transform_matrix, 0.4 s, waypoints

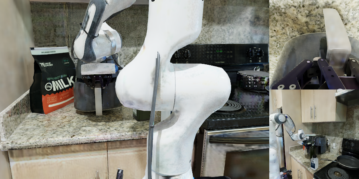R 524 198 141, 34 0 -94, -3 100 -1, 30. Camera -454 139 398, 96 -11 -25, -12 -99 0
matrix: -0.941 -0.027 0.338 0.524 -0.028 1.000 0.003 0.198 -0.338 -0.007 -0.941 0.141; gripper: 0.030

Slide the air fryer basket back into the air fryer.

matrix: -0.940 -0.026 0.339 0.608 -0.026 1.000 0.004 0.201 -0.339 -0.005 -0.941 0.137; gripper: 0.000
